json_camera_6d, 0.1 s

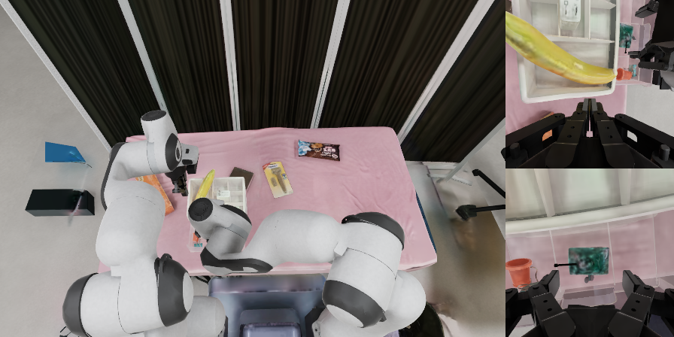R -125 255 1113, 5 44 89, 99 8 -9, 72. L -241 81 1076, 10 70 71, 1 71 -70, 2. Camera 1244, -2 -53 -85
{"right": {"position": [-0.125, 0.255, 1.113], "rotation": [0.108, -0.893, 0.438, 0.993, 0.076, -0.090], "gripper": 0.072}, "left": {"position": [-0.241, 0.081, 1.076], "rotation": [0.995, -0.075, -0.061, 0.011, 0.715, -0.699], "gripper": 0.002}}

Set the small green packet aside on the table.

{"right": {"position": [-0.126, 0.263, 1.127], "rotation": [0.109, -0.889, 0.445, 0.993, 0.078, -0.086], "gripper": 0.072}, "left": {"position": [-0.241, 0.081, 1.076], "rotation": [0.995, -0.075, -0.060, 0.012, 0.716, -0.698], "gripper": 0.000}}
